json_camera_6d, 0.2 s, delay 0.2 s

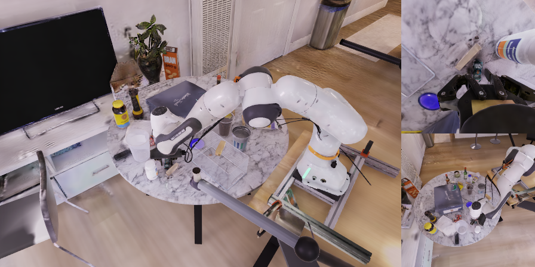R -173 149 1359, 0 72 70, -100 5 -5, 47. Camera 1074, 0 -71 -70
{"arm": {"position": [-0.173, 0.149, 1.359], "rotation": [0.069, 0.696, -0.715, -0.998, 0.051, -0.047], "gripper": 0.047}}

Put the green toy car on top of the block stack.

{"arm": {"position": [-0.174, 0.149, 1.359], "rotation": [0.073, 0.702, -0.709, -0.997, 0.054, -0.049], "gripper": 0.000}}
